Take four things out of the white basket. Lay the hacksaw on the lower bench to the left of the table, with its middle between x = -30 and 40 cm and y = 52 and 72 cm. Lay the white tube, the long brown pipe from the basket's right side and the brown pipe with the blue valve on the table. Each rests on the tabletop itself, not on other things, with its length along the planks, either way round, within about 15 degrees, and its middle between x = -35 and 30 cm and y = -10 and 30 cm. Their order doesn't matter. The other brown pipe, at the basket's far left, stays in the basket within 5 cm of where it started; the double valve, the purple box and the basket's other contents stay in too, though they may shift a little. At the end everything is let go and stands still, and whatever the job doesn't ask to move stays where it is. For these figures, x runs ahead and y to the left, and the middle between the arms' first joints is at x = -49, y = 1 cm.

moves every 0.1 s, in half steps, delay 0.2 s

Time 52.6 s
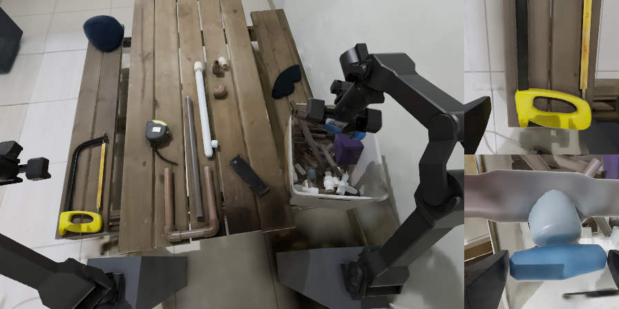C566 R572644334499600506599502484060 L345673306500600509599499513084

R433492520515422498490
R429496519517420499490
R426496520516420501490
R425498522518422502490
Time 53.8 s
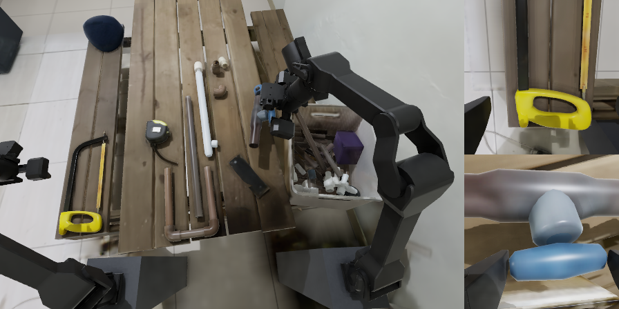C566 R530645347467593515510487599060 L345673306500600509599499513084

R482552517504478500490
R491546511502490501490
R496532507
R499514502
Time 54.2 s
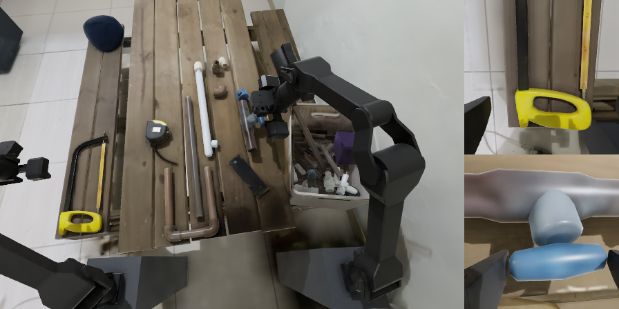C566 R524653350463592511488484598060 L345673306500600509599499513084

hold
hold
hold
hold
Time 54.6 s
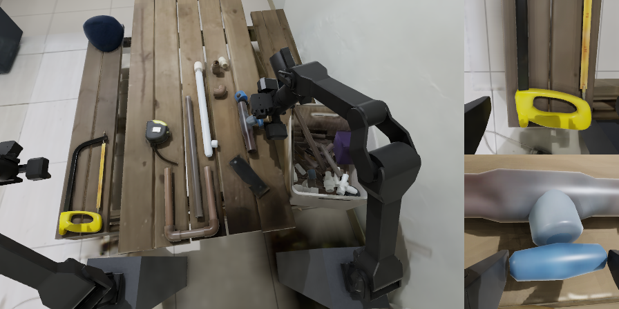C566 R524656351462592512488483598060 L345673306500600509599499513084

hold
hold
R498500499500500500524
R500500500500500500524
R501500498500500500523
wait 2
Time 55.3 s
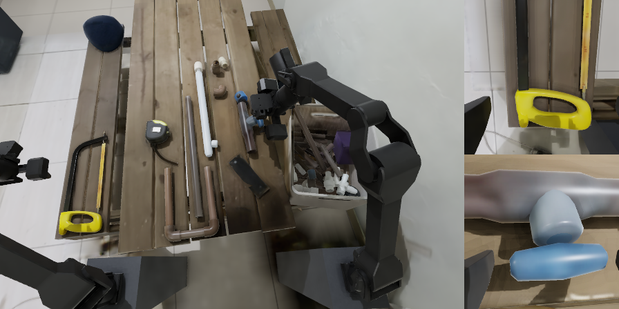C566 R524656350462592511488483598083 L345673306500600509599499513084

hold
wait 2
R506488499
R509476496
R522448490
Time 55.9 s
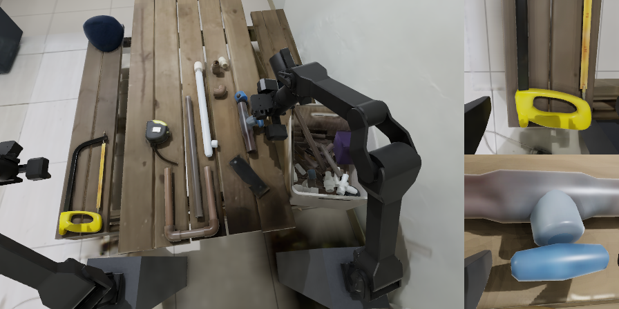C566 R524656350462592511488483598083 L345673306500600509599499513084

R531430484
R540408470
R547396459
R542406455
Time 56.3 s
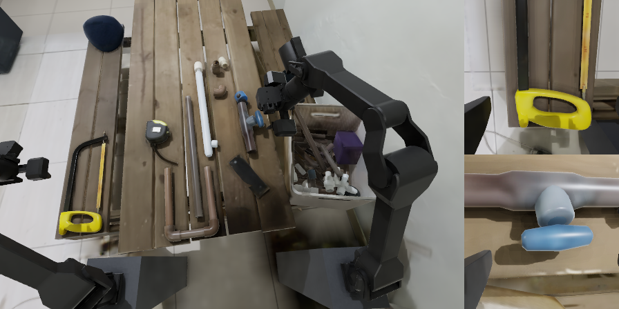C566 R528645348462592511487483598083 L345673306500600509599499513084

R536422457
R525450468
R515464479
R506484490
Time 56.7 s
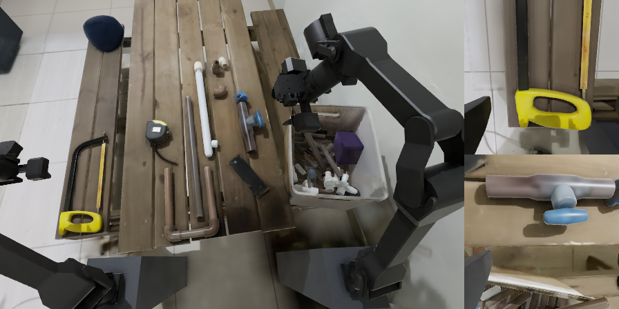C566 R536627340462592512488483598083 L345673306500600509599499513084

R501492498
R500502500
hold
hold
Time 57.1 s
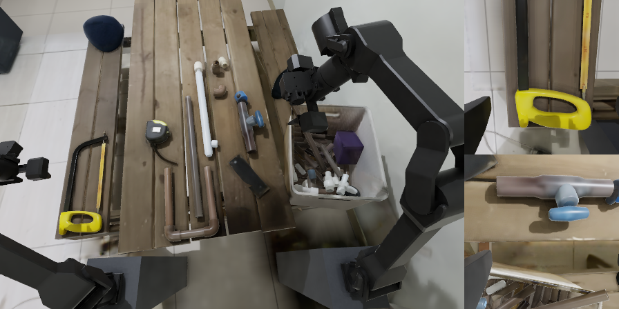C566 R537623338462592512488483598083 L345673306500600509599499513084

hold
hold
hold
hold
